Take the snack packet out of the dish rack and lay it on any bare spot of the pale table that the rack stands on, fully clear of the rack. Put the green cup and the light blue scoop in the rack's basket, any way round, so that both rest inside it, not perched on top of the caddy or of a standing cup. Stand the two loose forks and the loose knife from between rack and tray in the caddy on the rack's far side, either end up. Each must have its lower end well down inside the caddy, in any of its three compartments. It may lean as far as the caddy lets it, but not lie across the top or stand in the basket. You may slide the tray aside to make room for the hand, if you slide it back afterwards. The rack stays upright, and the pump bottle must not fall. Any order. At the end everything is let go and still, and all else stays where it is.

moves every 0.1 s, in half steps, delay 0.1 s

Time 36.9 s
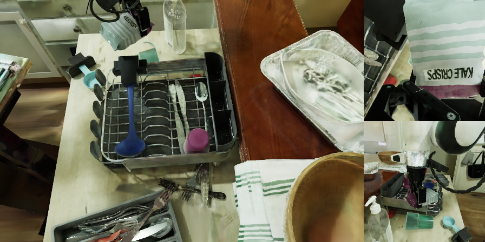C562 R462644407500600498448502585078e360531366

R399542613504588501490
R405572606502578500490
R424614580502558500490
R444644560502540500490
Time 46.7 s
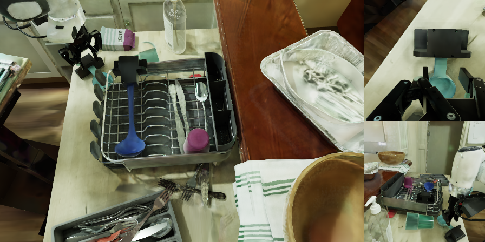C562 R420673396499600500575500567048e347523367

hold
R498520500
R496542501
R496562501
R501576502
R504560501
R508540502
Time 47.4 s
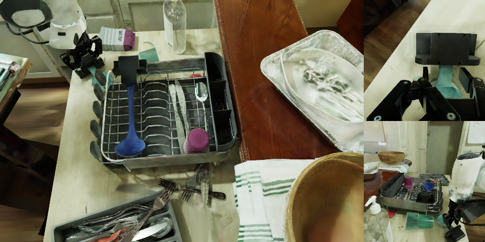C562 R418680396498600500575502566048e351526369

R512518503
R512504503
R512500503501500496460
R508500502501500496460
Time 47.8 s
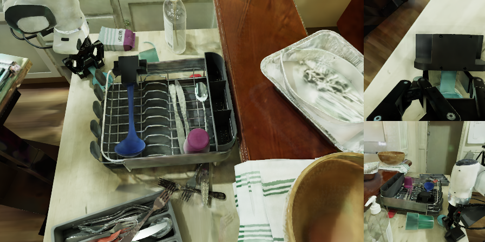C562 R419684396498600499575502566048e354528370

R506500501501500496460
R504502501500500498464
R500502500500500498474
R498504500500500500476
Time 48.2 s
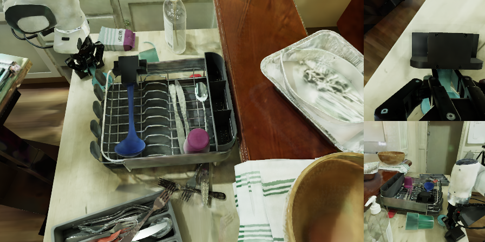C562 R420683396499600500575501566024e354528370

R498504500500500500476
R498504500500500500476
R498504500
R498504500
R498504500
R498504500
R498504500
R498504500
R498504500
R498502500
R498502500
R498502500
R498504500
R498502500
R498502500
R498502500
R498502500
R498502500
R498502500
R492472508
R485442517
R483388518
R481336520
R480296514
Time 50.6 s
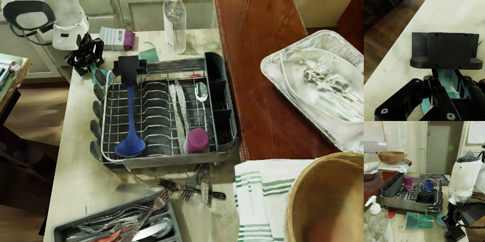C562 R420679398500600501574500567024e351526369

R478276507
R488278491498496501490
R498286477496488501490
R538328441497466505490
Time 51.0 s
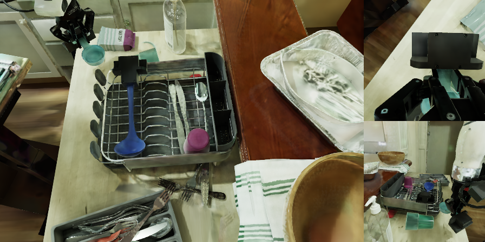C562 R420651401499600503573499568024e334517360

R575368408499448510490
R609416379498436514490
R630452370499432518490
R640478379499436518490
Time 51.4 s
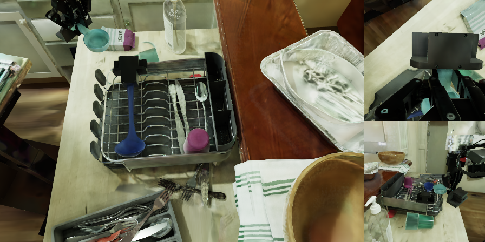C562 R430631389496600503554499584024e329516355

R646494388501442519490
R650502396499450518490
R652504396500454516490
R656502397500460515490
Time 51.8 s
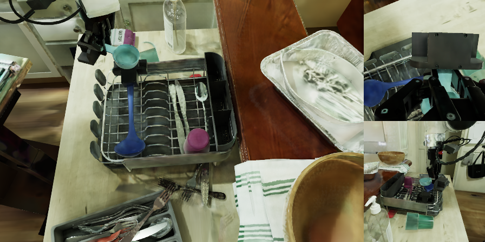C562 R450631371489599502526500597024e346522357

R656500397500462515490
R657500395500464515490
R657502395498466514490
R646530403499468512490
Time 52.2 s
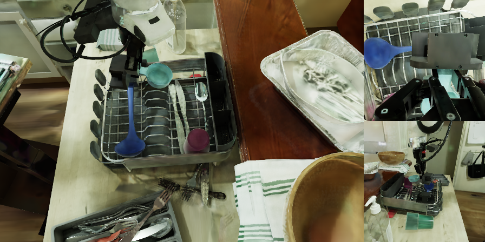C562 R471634354484599501506500600024e367535357

R640558412499472510490
R606598440500480508490
R577622464499488504490
R549604488
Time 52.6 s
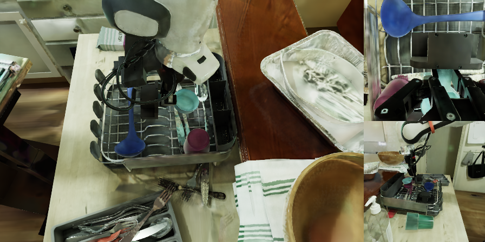C562 R486644342479598500493499600024e383554352

R529580499
R522546502
R516524500
R513500497
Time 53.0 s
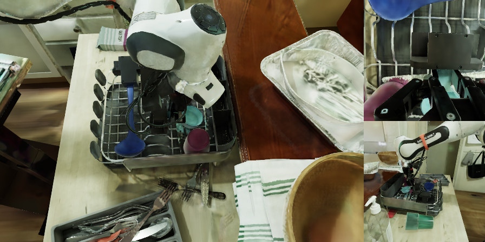C562 R491665340477597499490498599024e390569351

R500500500500500500490
hold
hold
hold
R500500500500500500526
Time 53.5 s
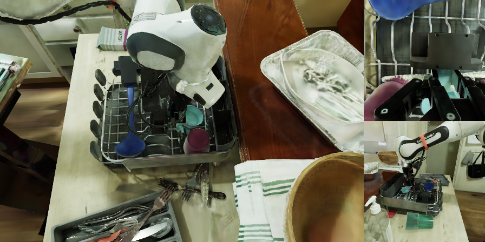C562 R491665340477597500490498599024e390569351

R500500500500500500526
R500500500500500500526
R500496498498502500519
R500488498498502500509
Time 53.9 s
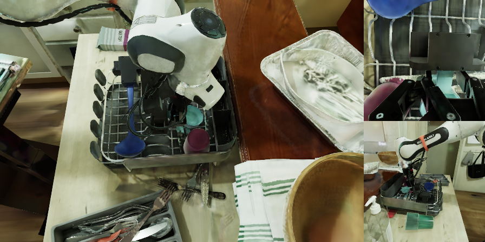C562 R491666341477597500489497599044e390570351

R500484498
R500484498
R499484498
R498486500
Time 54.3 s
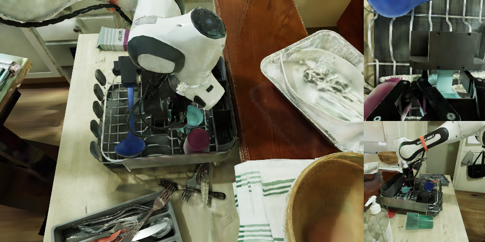C562 R491666341478598500489497599049e390570351

R496490499
R494496499
R492500498
R492502498
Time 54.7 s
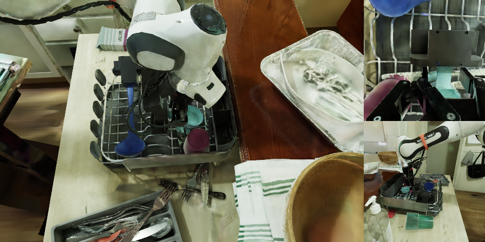C562 R492664341479598500490497599049e390569351

R492502498
R494502499
R496502499
hold
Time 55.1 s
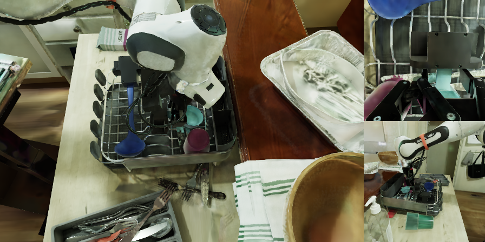C562 R491665341478598500490497599049e390569351

hold
hold
hold
hold
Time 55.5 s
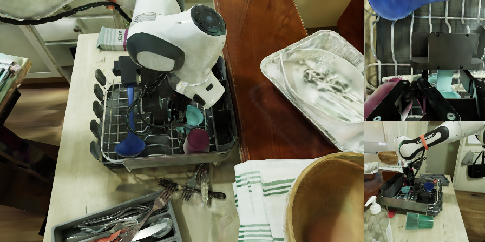C562 R491665340478597500490498599049e390568351

hold
R500468502498498500500
R500438500497498497500
R498390510493496494500
R493354519490494491500
R472366563485492486509
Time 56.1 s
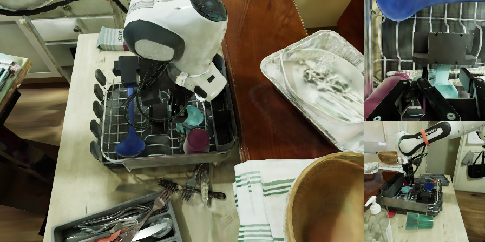C562 R492656341480598497488500599049e388564352

R453392604482492483509
R435440636480490482515
R424474652480490481507
R423496650480490481514
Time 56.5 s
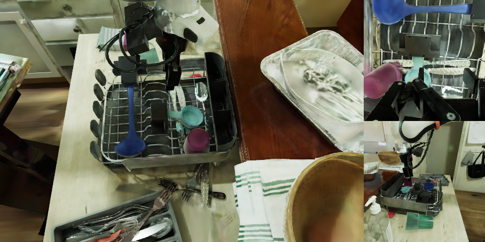C562 R488639357488598488484510598063e379549360

R425502642481490479508
R424508636479490478516
R425510632479490476508
R420530622478488474509
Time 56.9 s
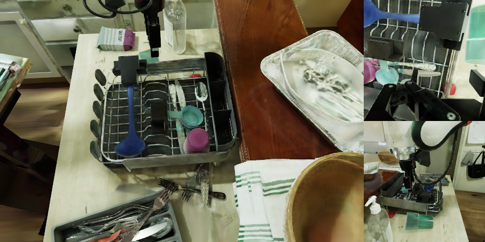C562 R477640382498597476480523595079e367538370

R415548615476486471500
R408574594477486469500
R406592579477486469500
R418588555480488472500
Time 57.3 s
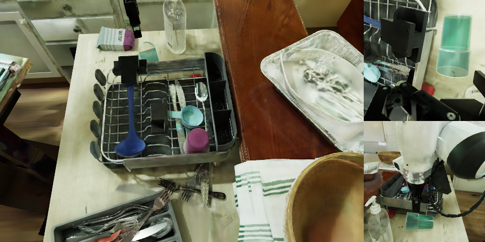C562 R463648402513592462477540589084e359534379

R434576541483490477500
R468542521492494483500
R497518505499496489500
R517502496501500494500
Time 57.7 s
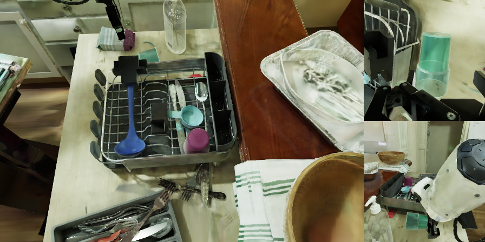C562 R450659409524586455476550583084e354533384

R525496492
R524494496
R520496501
R516496502
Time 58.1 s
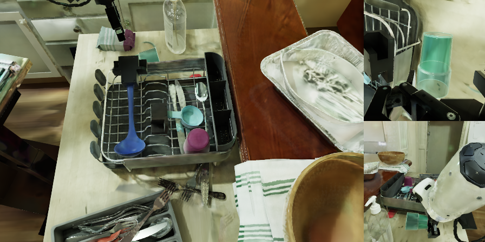C562 R451659408525586455477551583084e354533385

R512498503
R507498504
R505500505
R503502503
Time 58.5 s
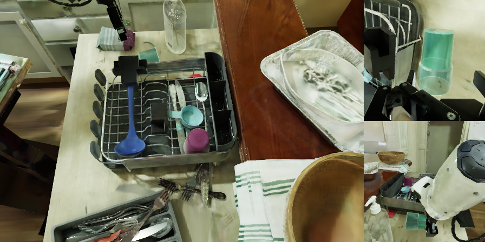C562 R452659408526586456478550584084e354533385

R501504502
R500504500
R500504500
R500504500
R500504500
hold
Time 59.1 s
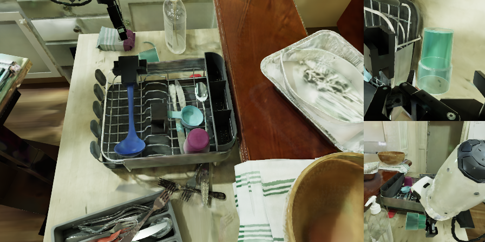C562 R452659409526586456478550584084e354533385

hold
hold
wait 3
R505526487
R511554472500502500500
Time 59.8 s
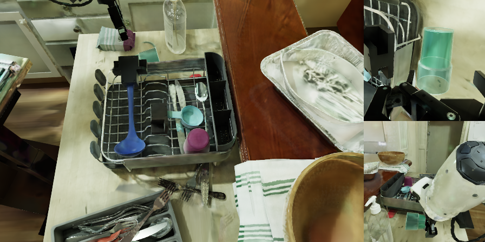C562 R453659409526586455477550583084e354534385

R518576463
R524588461502502500500
R526588461
R530584462
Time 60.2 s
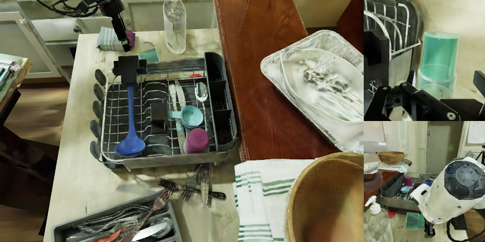C562 R454668403524585454477551583084e358538387

R532576465
R531572467
R526548480501500494500
R519528490501500494500
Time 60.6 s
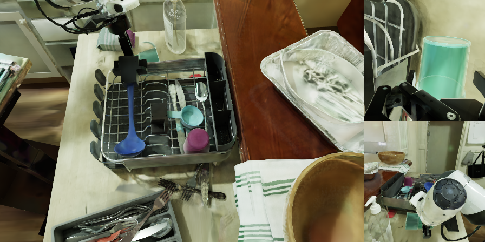C562 R457679398523586454477551583084e363543389

R515512500501500494500
R510502502503500495500
R508500502503500495460
R506500501503500495460
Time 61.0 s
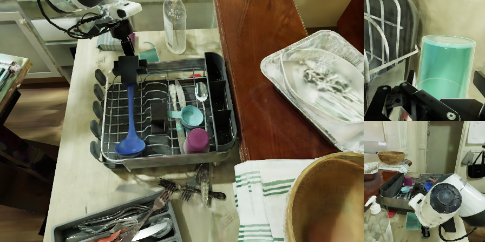C562 R458682397523586454477551583083e365546389

R504502501503502495460
R500502500503502497460
R496504499502500500460
R494502500502500500460
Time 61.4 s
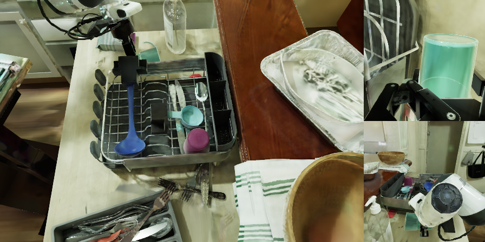C562 R460682397526585454479551583072e365546389

R494502500
R494502500
R494502500
R494502500
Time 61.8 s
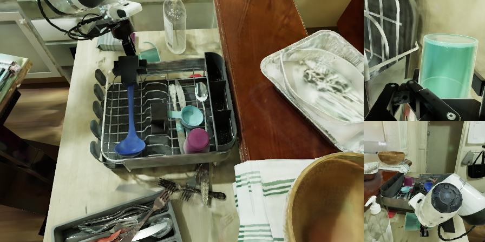C562 R460682397526585455479551584072e366546389

R494502500
R494502500
R494502500
R494502500
R494502500
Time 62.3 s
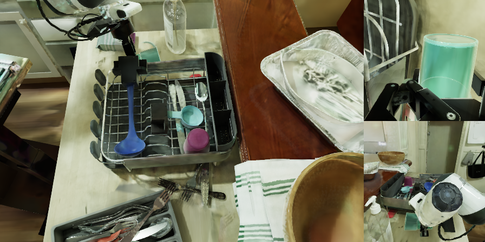C562 R460682397526586455479550584072e366546388

R494502499
R496502499
R496502499
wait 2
R496472509
R495442521
R495390530503502503490
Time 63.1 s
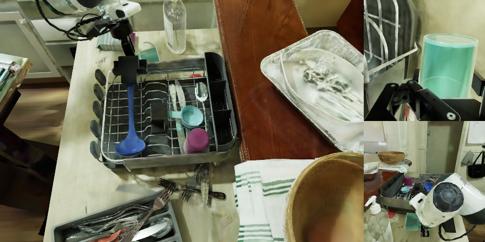C562 R459682398526586456479550584072e365544388

R498340531505504503490
R503302521512508509490
R502286509519510513490
R516290486527512517490
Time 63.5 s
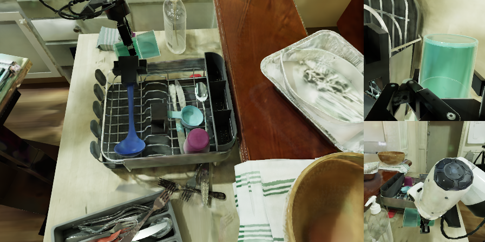C562 R458664403523588458481546587072e359537383

R529300468532514519490
R559340437536514520490
R586378414538516522490
R610426394536514521490
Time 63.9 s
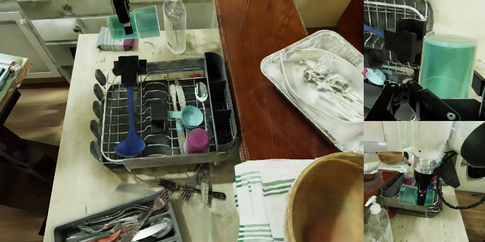C562 R462637397513595472486530594072e353528372

R624460387534512519490
R629498388527508515490
R633524391520504511490
R618570416512498509490
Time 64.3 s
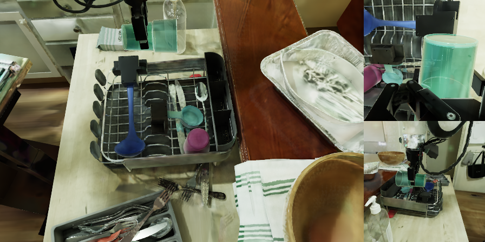C562 R476631377504599486493514599072e361531364

R602608439509496506490
R575628474505494503490
R559634496504494501490
R545604511504494499490
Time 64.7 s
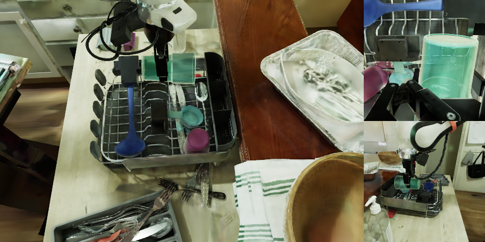C562 R486648364499599489493511599072e373541362

R538570514505496497490
R536540511505496497490
R533524506505496495490
R532508506505498495490
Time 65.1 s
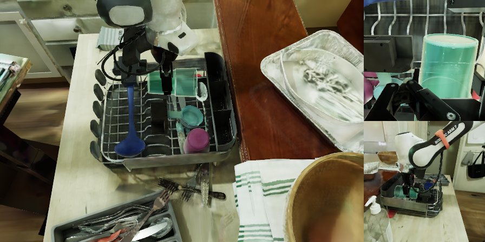C562 R487662365499599489492511599072e379548363

R530498505505498497490
R528496505
R528496505
R528496505505496497514
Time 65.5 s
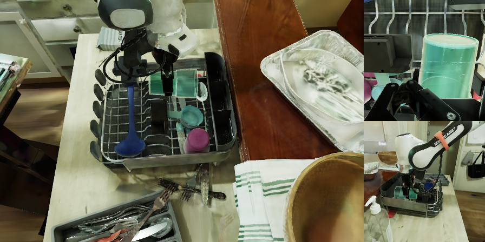C562 R488663365499599489493511599072e379549363

R528496505505496497513
R524496504503496497513
R518494502500498498508
R510496502
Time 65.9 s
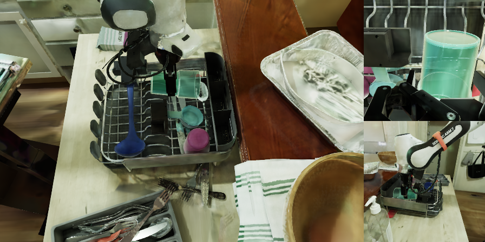C562 R490663366500600491492509599084e380551363

R502496500
hold
R494498499
R494498499
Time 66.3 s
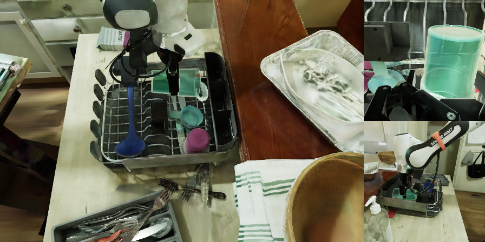C562 R492663366501600491491509599084e381551363

R494498499
R494498499
R494498499
R496498499
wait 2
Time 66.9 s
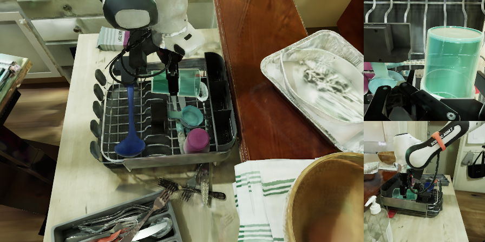C562 R491663366501600491491509599084e381551363

hold
hold
hold
R497468503
R499436506
